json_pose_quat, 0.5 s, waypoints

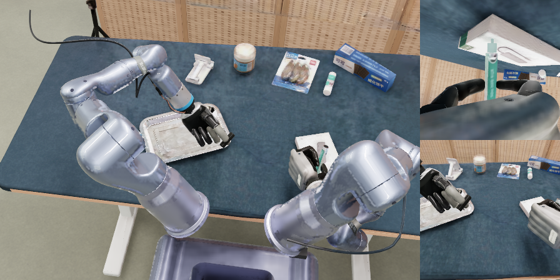R 326 -196 78, 68 -60 -41, 60 78 -15, 14, tips 16 98 103, 5 114 138, -6 84 88, -24 75 84, -40 78 72. L 312 61 139, -57 -82 -7, 34 -16 -93, 14, tips -17 96 108, -5 113 140, 6 79 94, 21 77 75, 36 81 62. Camera -469 -31 1137, 61 11 -78, 17 -99 0
{"right": {"position": [0.326, -0.196, 0.078], "rotation": [0.488, 0.232, 0.808, -0.233], "gripper": 0.014, "thumb": [0.016, 0.098, 0.103], "index": [0.005, 0.114, 0.138], "middle": [-0.006, 0.084, 0.088], "ring": [-0.024, 0.075, 0.084], "little": [-0.040, 0.078, 0.072]}, "left": {"position": [0.312, 0.061, 0.139], "rotation": [0.078, -0.346, -0.644, 0.678], "gripper": 0.014, "thumb": [-0.017, 0.096, 0.108], "index": [-0.005, 0.113, 0.140], "middle": [0.006, 0.079, 0.094], "ring": [0.021, 0.077, 0.075], "little": [0.036, 0.081, 0.062]}}

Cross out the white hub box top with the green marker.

{"right": {"position": [0.356, -0.176, 0.122], "rotation": [0.435, 0.245, 0.833, -0.240], "gripper": 0.000, "thumb": [0.016, 0.098, 0.104], "index": [0.005, 0.113, 0.138]}, "left": {"gripper": 0.000, "thumb": [-0.017, 0.096, 0.109], "index": [-0.005, 0.112, 0.140]}}
